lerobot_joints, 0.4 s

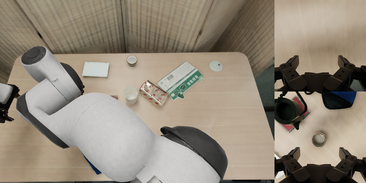R joints 50 34 -6 -89 4 123 132, 494 250 164, 1 1 -100, -71 70 0, 85. L joints 9 7 18 -131 -3 136 85, 468 488 164, 0 0 -100, -98 18 0, 85. Camera 185 -21 878, 43 -2 -90, -5 -100 0
{"right_j1.pos": 50.2, "right_j2.pos": 33.8, "right_j3.pos": -5.8, "right_j4.pos": -89.1, "right_j5.pos": 4.2, "right_j6.pos": 123.4, "right_j7.pos": 132.3, "right_grip.pos": 100, "left_j1.pos": 9.0, "left_j2.pos": 6.5, "left_j3.pos": 17.9, "left_j4.pos": -130.8, "left_j5.pos": -3.0, "left_j6.pos": 136.4, "left_j7.pos": 84.6, "left_grip.pos": 100}

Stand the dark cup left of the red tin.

{"right_j1.pos": 51.8, "right_j2.pos": 27.5, "right_j3.pos": -6.2, "right_j4.pos": -97.9, "right_j5.pos": 3.3, "right_j6.pos": 124.8, "right_j7.pos": 134.4, "right_grip.pos": 100, "left_j1.pos": 9.0, "left_j2.pos": 6.5, "left_j3.pos": 17.9, "left_j4.pos": -130.8, "left_j5.pos": -3.0, "left_j6.pos": 136.4, "left_j7.pos": 84.6, "left_grip.pos": 100}
